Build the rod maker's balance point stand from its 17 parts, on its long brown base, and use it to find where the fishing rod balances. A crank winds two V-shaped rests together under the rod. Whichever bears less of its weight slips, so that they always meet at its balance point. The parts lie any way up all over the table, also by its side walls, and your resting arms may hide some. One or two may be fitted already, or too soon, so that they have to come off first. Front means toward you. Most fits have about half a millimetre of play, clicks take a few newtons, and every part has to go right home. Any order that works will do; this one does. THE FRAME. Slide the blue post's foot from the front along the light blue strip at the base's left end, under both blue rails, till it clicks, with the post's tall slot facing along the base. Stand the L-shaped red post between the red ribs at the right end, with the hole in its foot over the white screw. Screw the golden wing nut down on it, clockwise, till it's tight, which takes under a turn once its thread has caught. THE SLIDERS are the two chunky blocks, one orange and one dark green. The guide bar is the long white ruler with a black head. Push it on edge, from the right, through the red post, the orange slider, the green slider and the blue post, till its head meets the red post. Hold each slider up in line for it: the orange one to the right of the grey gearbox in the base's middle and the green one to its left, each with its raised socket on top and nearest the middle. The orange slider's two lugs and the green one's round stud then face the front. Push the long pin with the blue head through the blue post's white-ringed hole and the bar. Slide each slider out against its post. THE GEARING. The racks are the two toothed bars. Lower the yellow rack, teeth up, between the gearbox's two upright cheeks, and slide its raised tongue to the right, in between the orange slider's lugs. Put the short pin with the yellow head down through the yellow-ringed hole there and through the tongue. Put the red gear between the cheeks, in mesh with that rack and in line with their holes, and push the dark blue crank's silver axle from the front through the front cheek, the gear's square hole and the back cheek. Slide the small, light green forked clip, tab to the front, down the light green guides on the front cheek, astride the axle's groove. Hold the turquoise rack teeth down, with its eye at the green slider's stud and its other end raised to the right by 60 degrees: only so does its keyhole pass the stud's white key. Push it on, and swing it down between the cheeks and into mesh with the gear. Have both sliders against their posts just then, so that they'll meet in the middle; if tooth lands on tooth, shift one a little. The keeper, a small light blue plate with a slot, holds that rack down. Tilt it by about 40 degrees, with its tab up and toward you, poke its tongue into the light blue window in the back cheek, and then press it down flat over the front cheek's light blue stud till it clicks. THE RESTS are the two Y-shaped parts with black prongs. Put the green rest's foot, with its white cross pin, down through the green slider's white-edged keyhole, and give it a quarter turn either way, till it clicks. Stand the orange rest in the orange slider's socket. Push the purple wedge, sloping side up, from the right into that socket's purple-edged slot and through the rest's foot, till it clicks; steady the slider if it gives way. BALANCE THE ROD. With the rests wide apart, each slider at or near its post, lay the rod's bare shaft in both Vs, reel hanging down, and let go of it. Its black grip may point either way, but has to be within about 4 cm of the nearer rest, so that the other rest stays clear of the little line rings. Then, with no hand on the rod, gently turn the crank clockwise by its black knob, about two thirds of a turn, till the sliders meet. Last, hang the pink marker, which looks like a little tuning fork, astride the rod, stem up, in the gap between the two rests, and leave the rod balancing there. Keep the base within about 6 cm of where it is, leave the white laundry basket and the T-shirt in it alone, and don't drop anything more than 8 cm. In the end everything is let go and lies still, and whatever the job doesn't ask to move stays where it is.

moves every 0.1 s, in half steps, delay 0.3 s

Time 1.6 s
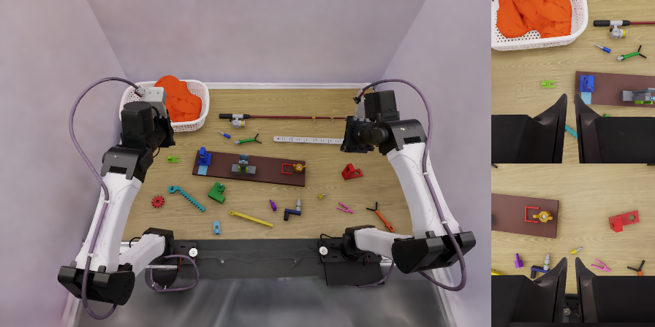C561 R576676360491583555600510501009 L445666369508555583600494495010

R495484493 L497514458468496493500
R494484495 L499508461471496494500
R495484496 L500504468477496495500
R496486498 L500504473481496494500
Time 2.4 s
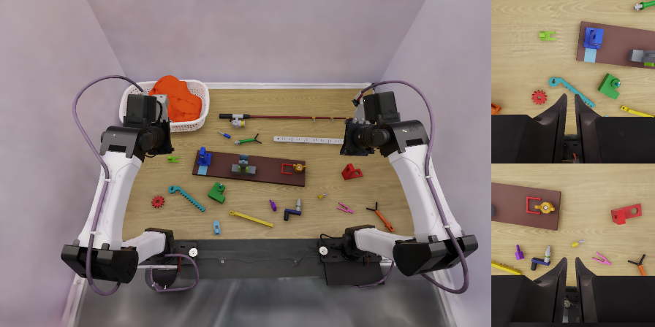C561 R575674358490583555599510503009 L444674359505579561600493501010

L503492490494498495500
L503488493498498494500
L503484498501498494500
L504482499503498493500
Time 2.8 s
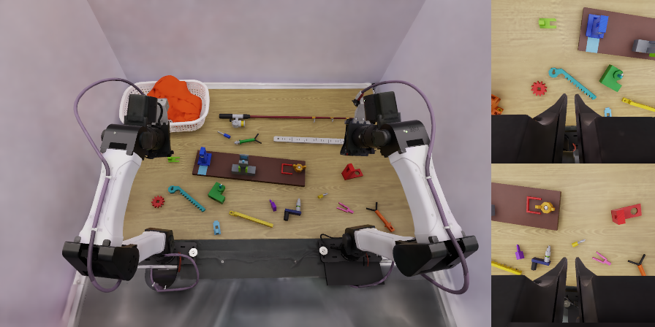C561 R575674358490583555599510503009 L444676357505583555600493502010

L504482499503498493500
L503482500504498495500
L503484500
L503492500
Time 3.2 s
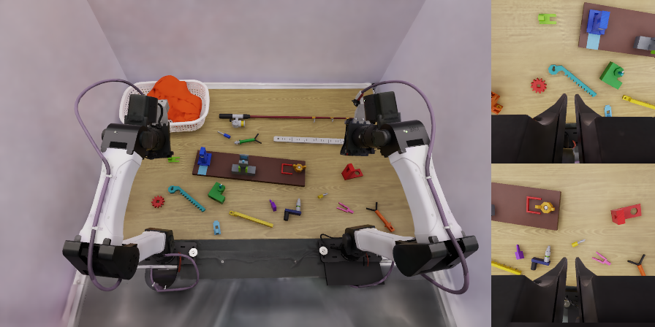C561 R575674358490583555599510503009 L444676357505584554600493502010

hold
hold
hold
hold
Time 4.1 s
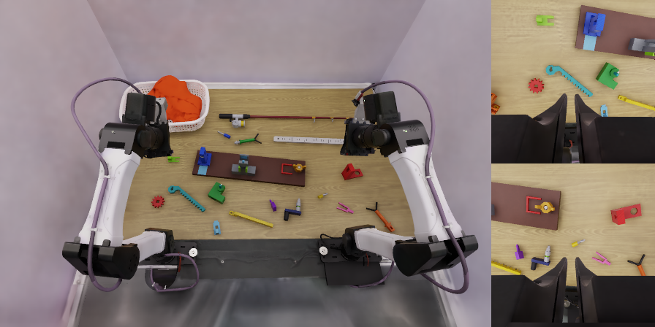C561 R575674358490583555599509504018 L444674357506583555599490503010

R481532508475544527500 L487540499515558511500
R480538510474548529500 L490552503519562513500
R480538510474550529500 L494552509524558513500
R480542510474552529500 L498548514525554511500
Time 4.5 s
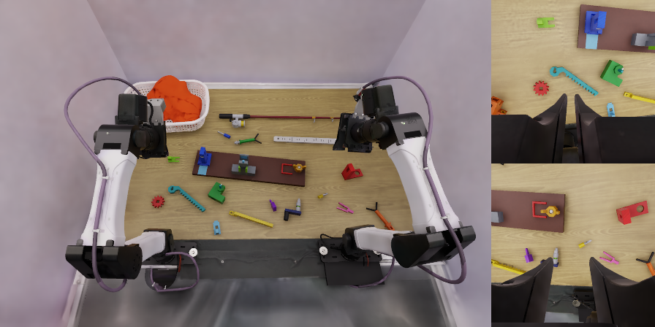C561 R573675361490586551598517492042 L441677356513582555599491490010

R480546510473554527500 L504530517521540509500
R481548508473556527500 L506512518517530507500
R484554509471556525500 L507502517513520505500
R484558509473556524500 L505504511510514503500
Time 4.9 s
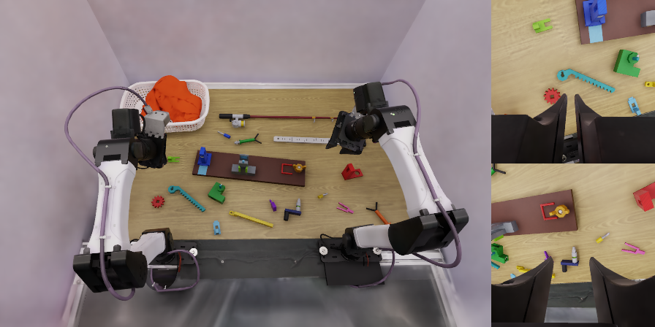C561 R570680364489590543592526469042 L439685355521580556595496470010

R485560510472558523500 L505506507507510503500
R484560512473558521500 L503508505506508501500
R485560513474558519500 L503508505504506502500
R486562512474558519500 L502504503
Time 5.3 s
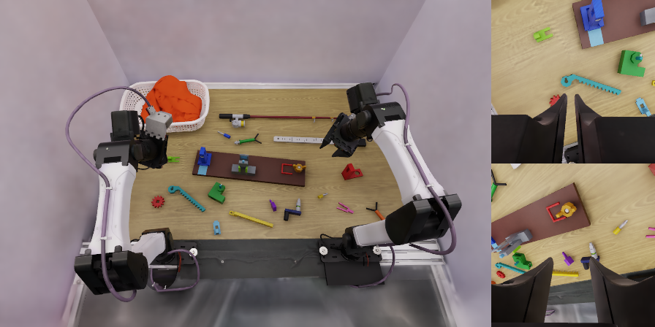C561 R567686366489594534578529445042 L439684356524578559593499464010

R488562511473560517500
R489564508473560517500
R489566508473560514500
R489568505473560514500
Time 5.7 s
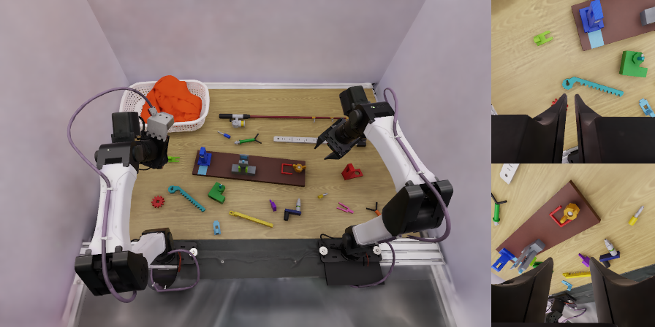C561 R564694368488596525560527425042 L439685357525577559592500462010

R489568505472560513500 L500502497
R488570501471558511500
R487574499471558508500
R488580496471560508500
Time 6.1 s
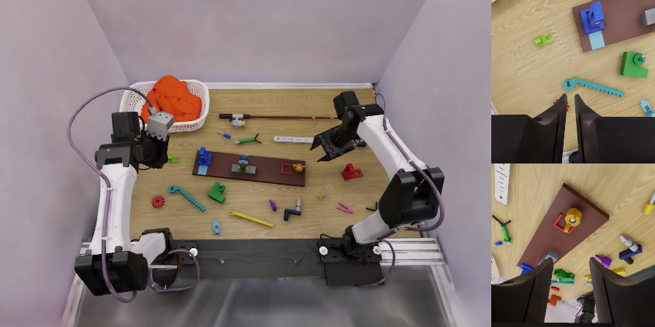C561 R562702370488598517537520409042 L439685357524576560592500462010

R488578494475554506500
R487570492478546503500
R486558490482536503500
R486550488484528502500
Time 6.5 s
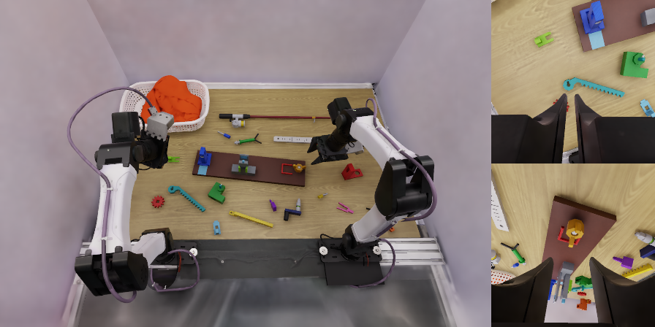C561 R561712372488599508512510401042 L439685357525576560592500462010

R488540484487522502500
R492536481487516502500
R490534480488512501500
R489534478487510499500
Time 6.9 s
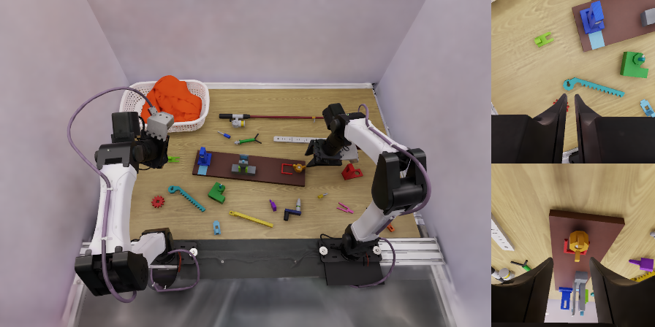C561 R560718373488599506498505400042 L439685357525576560592500462010

R489536474487508499500
R489538474487508499500
R493534473489506498500
R496528473489506498500
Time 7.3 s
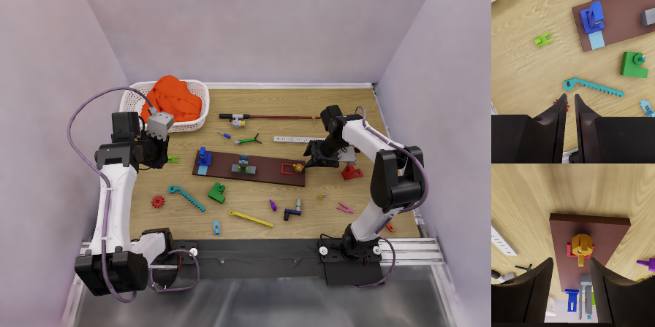C561 R558720374487599505494504400042 L439685357525576560592500462010

R497522475489504498500
R499520474489504498500
R500520473489504498500
R500518473489502498500
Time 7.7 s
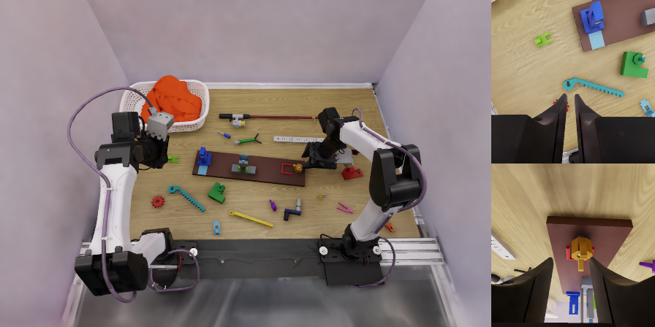C561 R557722374487599505493504400042 L439685357525576560592500462010

R500516476490502497500
R500510483493502497500
R501506487
R501502492
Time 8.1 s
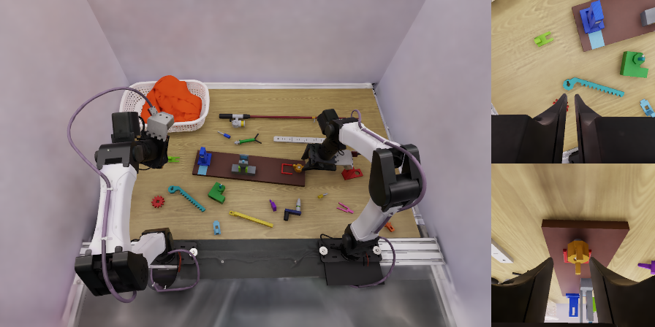C561 R557724372487599503492502400042 L439685357525577559592500462010

R504500495
R502500496
hold
R496506498500498500500
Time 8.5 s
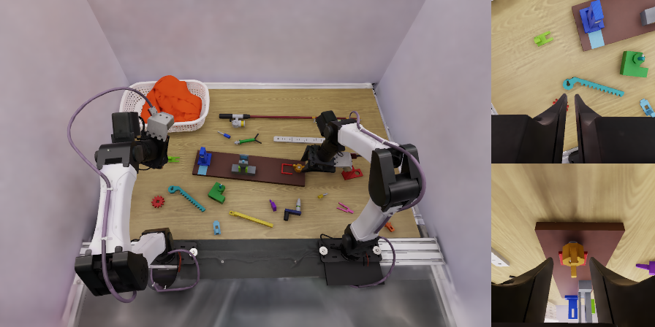C561 R557724371488599502491500400042 L439685357525577559592500462010

R490514497
R490514497
R490516500
R490514507
R488516511
R489514513506498501500
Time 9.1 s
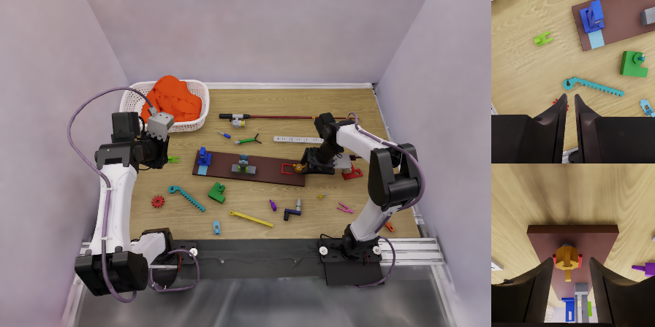C561 R556726369488599499492498400042 L439685357525577559592500462010

R489514513506498501500
R489514513
R491510511506500501500
R494506512506500501500
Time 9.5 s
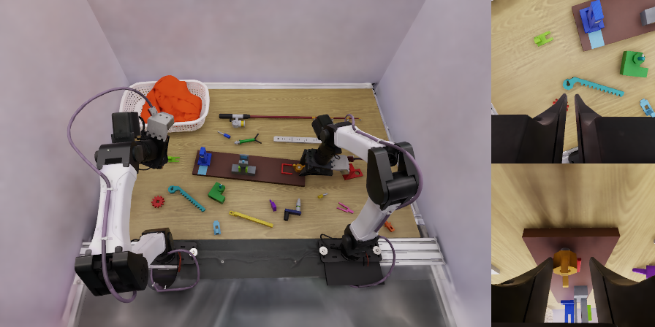C561 R555728369488599498492497400042 L439685357525577559592500462010

R495502511
R497500510
R497500510
R497500510
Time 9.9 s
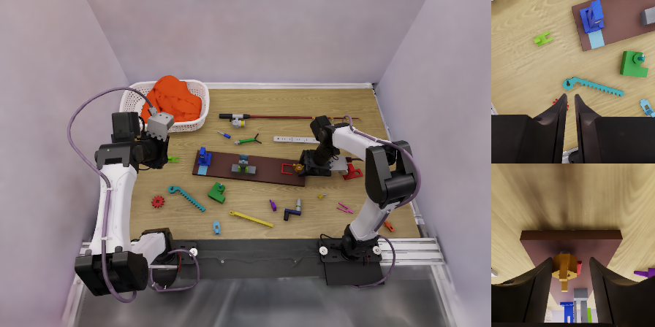C561 R554730369488599499492498400042 L439685357525577559592500462010

R497500510
R497500507
R501500504
hold
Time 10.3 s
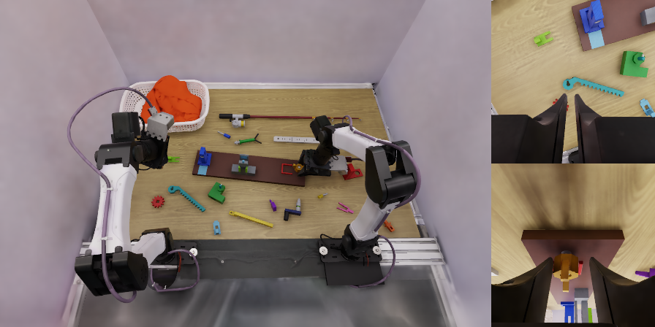C561 R554730370488599500492499400042 L439685357525577559592500462010

hold
hold
hold
R502500499500500500460
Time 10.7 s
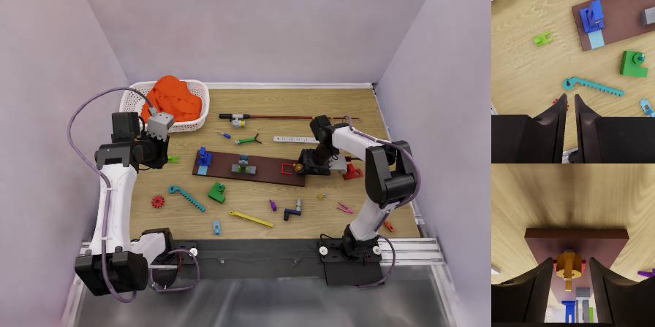C561 R554730370487599501492500400042 L439685357525577559592500462010

R502500499500500500460
R502500499500500500470
R501500494498498501474
R501500494498498501474
R501500494498500501474
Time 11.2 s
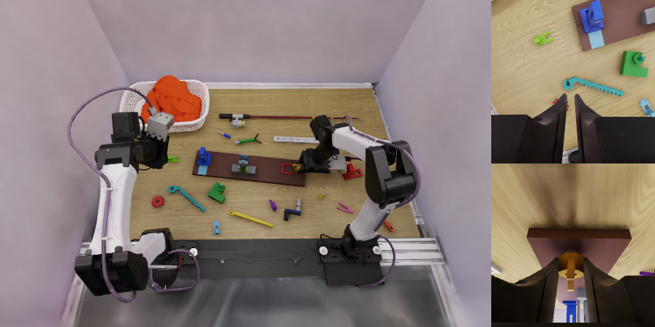C561 R554730371488599502492501400027 L439685357525577559592500462010

R501500494
R501500494
R502502496
R502502496
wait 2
R497496502500488500490
R495492506504478502490
R494490509503462500490
R494490509503450500490
R493490507500442500490
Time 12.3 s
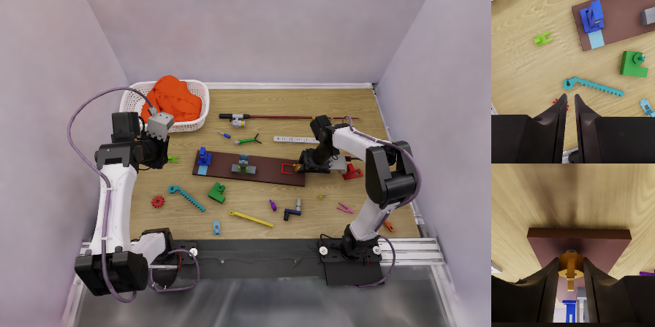C561 R554730371487599503494502400027 L439685357525577559592500462010

R493492507501440502490
R493492507501438502490
R493492505501438502490
R493492505501438502490
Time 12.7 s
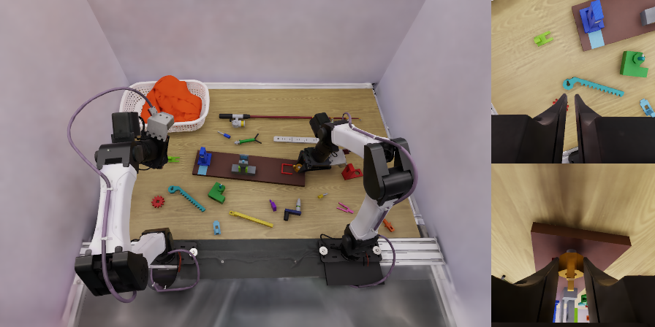C561 R554730371488599500517502402027 L439685357525577559592500462010

R493492505500436500490
R493492505500436500490
R493492505500436500490
R492492503502436499490
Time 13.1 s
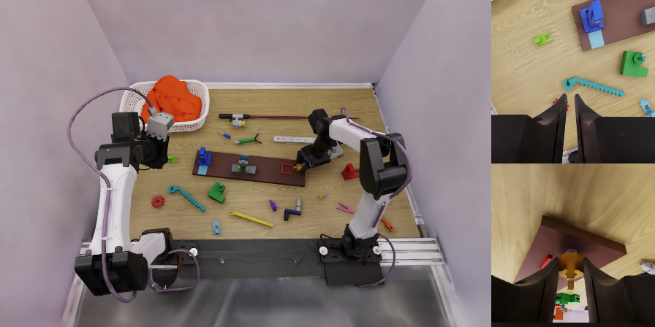C561 R554729372488599497544502410027 L439685357525577559592500462010

R492490503502434499490
R491490501502434499490
R493490500500434497490
R493490500500434497490
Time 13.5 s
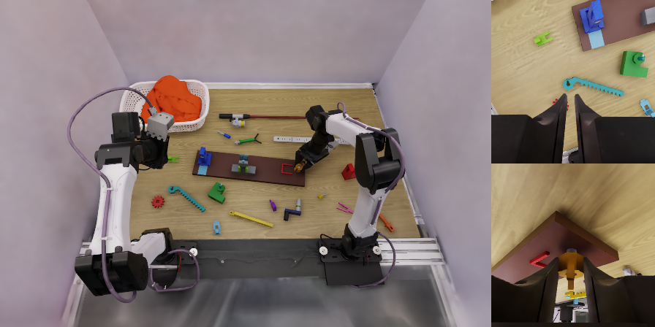C561 R553729372488599493567503426027 L439685357525577559592500462010

R493492500500434497490
R493492500500434497490
R492492499500436497490
R493490497500436497490
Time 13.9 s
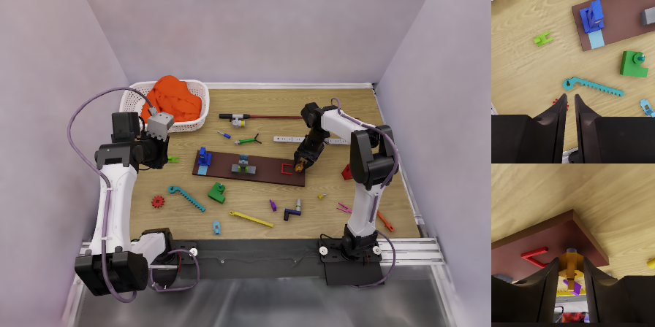C561 R553729372490599490586503449027 L439685357525577559592500462010

R493490497500436497490
R493492497499434496490
R493492497499434496490
R495492496499434496490
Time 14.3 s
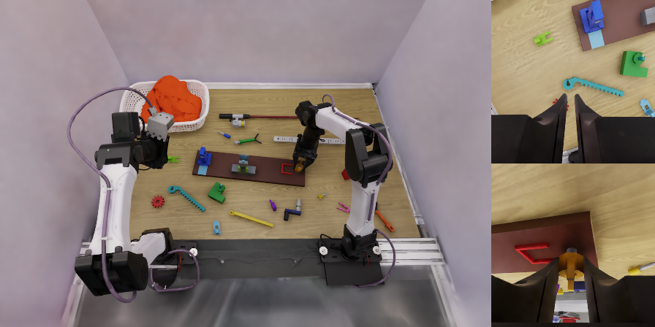C561 R553729372493599489596504472027 L439685357525577559592500462010

R495492496499436496490
R495492496498436497490
R495492496497436495490
R495492496497436495490
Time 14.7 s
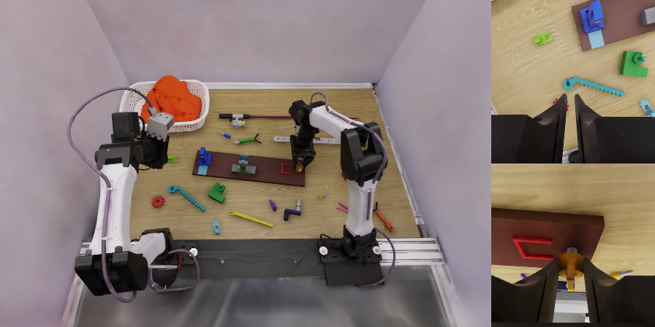C561 R552729372497599489600504504027 L439685357525577559592500462010

R495492496498436494490
R497492495498436494490
R497492495499436496490
R497492495497436495490
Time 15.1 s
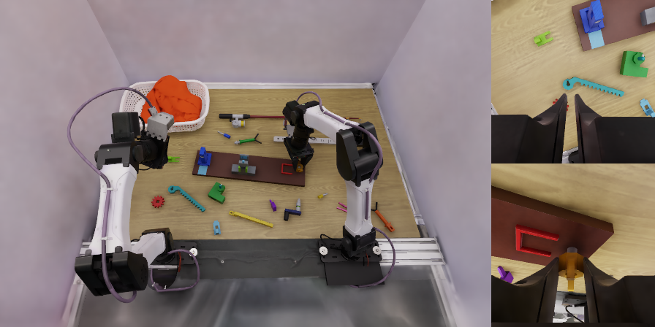C561 R552729372500599489594503533027 L439685357525577559592500462010

R497492495497436495490
R497492495497434495490
R497492495498434494490
R498492494499436496490
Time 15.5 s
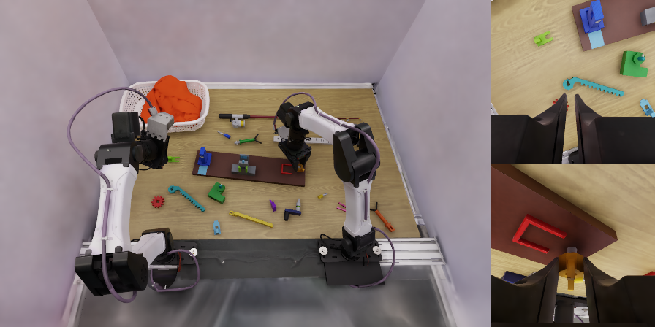C561 R552729372504599490581503558027 L439685357525577559592500462010

R499492496499436496490
R499492496500436497490
R499492496500436497490
R499492496500436497490
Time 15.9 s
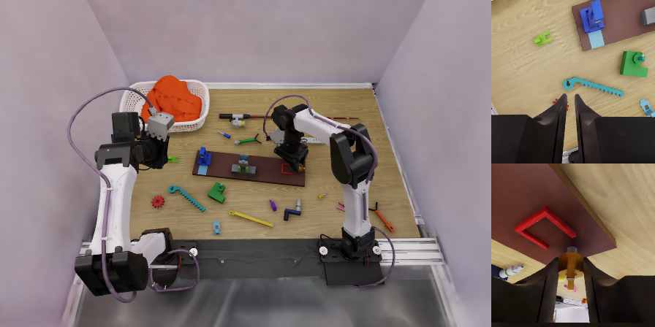C561 R551729371508599491561502579027 L439685357525577559592500462010

R499492496500436497490
R500492497500436497490
R500492497500436497490
R500494497499436496490
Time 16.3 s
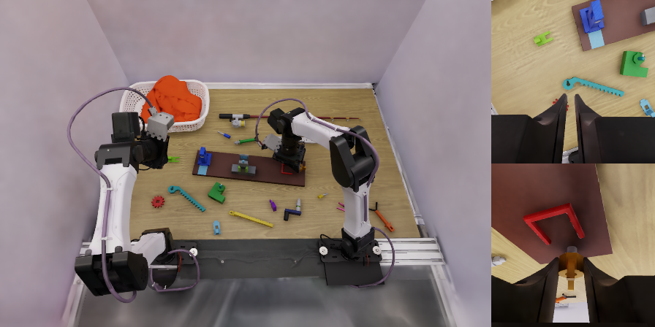C561 R551728371510599494536502593027 L439685357525577559592500462010

R500494497501436494490
R500494497501436494490
R500494497502438496490
R500492500500438497490
